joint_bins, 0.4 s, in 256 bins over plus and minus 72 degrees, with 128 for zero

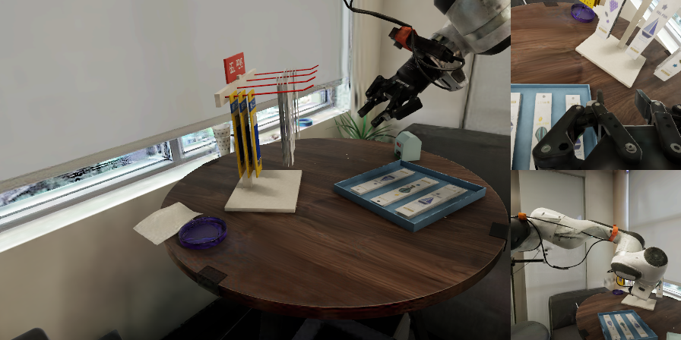R joints -9 10 -15 -106 60 115 55, 665 -94 164, 47 63 -62, 88 -39 27, 47. Camera 302 626 386, 67 -63 -39, -71 -70 -9

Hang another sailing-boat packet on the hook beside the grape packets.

132 117 129 118 96 131 131 136
